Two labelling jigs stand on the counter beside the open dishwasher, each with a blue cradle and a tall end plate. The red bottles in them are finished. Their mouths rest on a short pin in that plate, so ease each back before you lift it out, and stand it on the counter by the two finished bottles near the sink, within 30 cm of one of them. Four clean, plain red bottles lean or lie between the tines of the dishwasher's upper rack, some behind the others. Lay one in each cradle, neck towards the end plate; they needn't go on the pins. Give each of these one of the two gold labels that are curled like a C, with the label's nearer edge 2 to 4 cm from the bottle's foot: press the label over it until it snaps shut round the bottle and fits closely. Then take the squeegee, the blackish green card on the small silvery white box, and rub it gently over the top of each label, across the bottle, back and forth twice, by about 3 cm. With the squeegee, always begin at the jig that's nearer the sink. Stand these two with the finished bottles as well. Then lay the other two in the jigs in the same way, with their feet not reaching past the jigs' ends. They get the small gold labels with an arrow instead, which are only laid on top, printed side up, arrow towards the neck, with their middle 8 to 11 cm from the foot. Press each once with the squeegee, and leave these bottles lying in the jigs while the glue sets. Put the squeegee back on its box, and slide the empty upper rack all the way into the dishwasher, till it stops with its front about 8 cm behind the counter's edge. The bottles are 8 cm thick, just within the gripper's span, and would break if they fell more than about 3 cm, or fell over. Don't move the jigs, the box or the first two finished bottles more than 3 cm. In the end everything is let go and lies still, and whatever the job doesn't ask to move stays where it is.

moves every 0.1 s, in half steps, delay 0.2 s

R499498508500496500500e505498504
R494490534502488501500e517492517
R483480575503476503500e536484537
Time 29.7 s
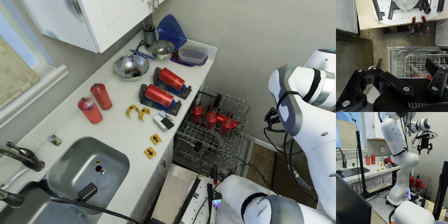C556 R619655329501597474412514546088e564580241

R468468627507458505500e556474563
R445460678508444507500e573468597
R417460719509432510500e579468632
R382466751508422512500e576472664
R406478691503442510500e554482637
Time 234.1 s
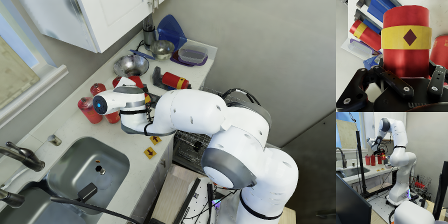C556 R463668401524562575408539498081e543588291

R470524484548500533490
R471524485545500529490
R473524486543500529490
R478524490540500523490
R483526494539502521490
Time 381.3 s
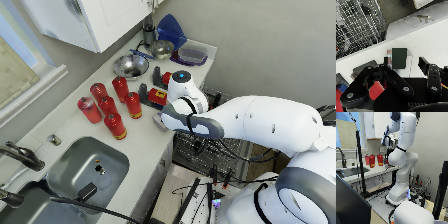C556 R508688365493599509423500436066e576575271

R492550510
R492546510
R495536509
R495532507
R495528507
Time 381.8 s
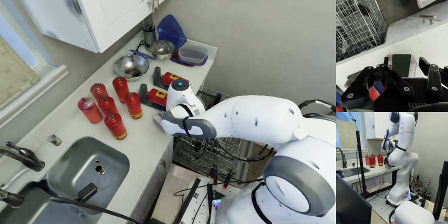C556 R507698366493599508424500436066e573576276

R495526507
R495528507
R495528507
R495530507
R496526505
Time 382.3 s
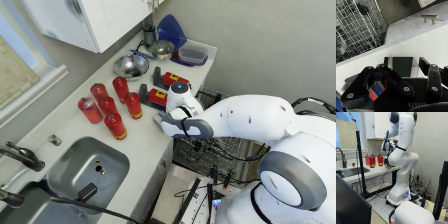C556 R507702366493599508423500436066e571577278

R496520505
R496514505
R496510505
R496508505
R496506505
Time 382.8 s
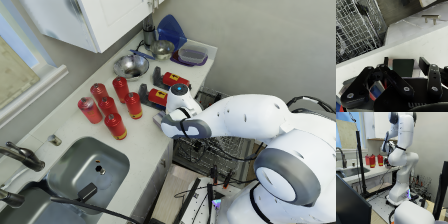C556 R507704366494599508423500436066e570577280

R496504505
R496502505
R496500505
R496498505
R497498503
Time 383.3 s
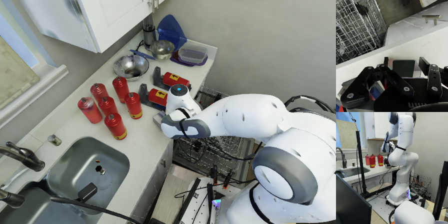C556 R507705366494599508423500436066e569577281

hold
hold
hold
hold
R501500498500500500464
R501500498500500500464
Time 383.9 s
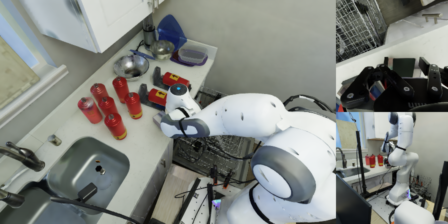C556 R507705367493599508424500435066e569577281

R501500498500500500467
R501500498500500500477
R501500498500500500485
R501500498500500500485
R501454498500500500485
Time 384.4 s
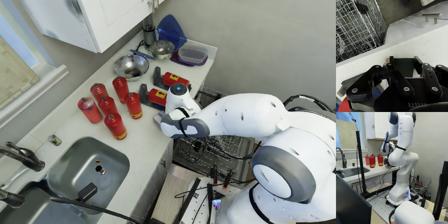C556 R506705367493599508424500435045e570577281

R501410498
R503366497
R505338493
R509374488
R509420486
R510468485
R509492486
